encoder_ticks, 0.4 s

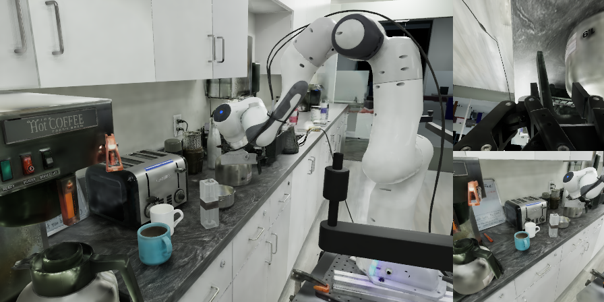R joints -14 9 13 -128 -66 122 114, 547 -173 133, 9 -75 -66, 96 24 -14, 41. Camera -83 899 492, 56 -79 -25, -82 -58 0
1885,2155,2195,595,1296,3441,3346,41

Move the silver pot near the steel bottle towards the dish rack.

1871,2222,2160,646,1308,3438,3333,40
